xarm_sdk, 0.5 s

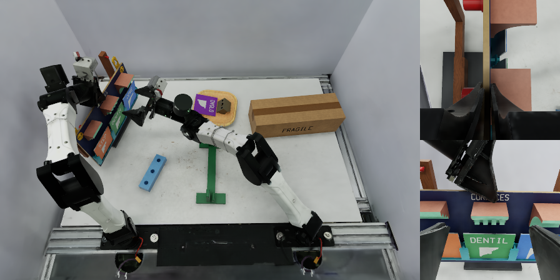R 405 282 273, 27 92 27, 96 -28 0, 89. L 450 408 252, 78 -24 -58, -28 -96 1, 7. Camera -161 5 959, 51 1 -86, -1 -100 -2
right.set_servo_cartesian([405.2, 282.0, 273.1, -0.5, -74.1, -105.7])
right.set_gripper_position(847)
left.set_servo_cartesian([450.2, 408.1, 251.5, 178.6, -54.7, -15.0])
left.set_gripper_position(71)

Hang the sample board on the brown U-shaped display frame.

right.set_gripper_position(850)
left.set_servo_cartesian([463.3, 416.5, 255.0, 178.9, -54.3, -15.2])
left.set_gripper_position(0)
